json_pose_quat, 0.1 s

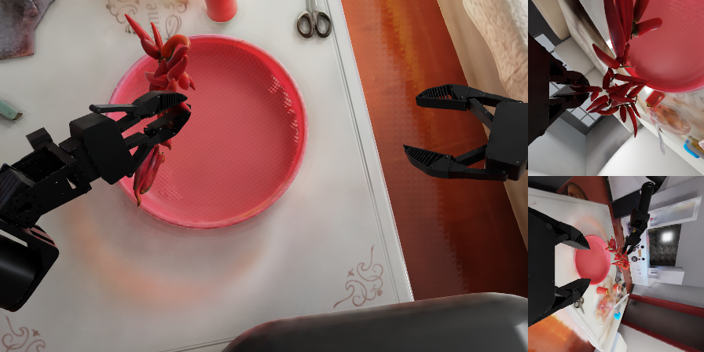R 337 -201 288, 45 82 -36, 88 -48 1, 66. L 432 98 263, 43 -85 -28, 72 14 67, 11. Camera 151 33 971, 22 -4 -97, -19 -98 0
{"right": {"position": [0.337, -0.201, 0.288], "rotation": [0.286, -0.708, -0.424, -0.487], "gripper": 0.066}, "left": {"position": [0.432, 0.098, 0.263], "rotation": [0.591, 0.647, 0.473, -0.096], "gripper": 0.011}}

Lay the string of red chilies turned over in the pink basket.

{"right": {"position": [0.325, -0.205, 0.285], "rotation": [0.277, -0.724, -0.422, -0.471]}, "left": {"position": [0.450, 0.106, 0.243], "rotation": [0.537, 0.650, 0.527, -0.107], "gripper": 0.000}}
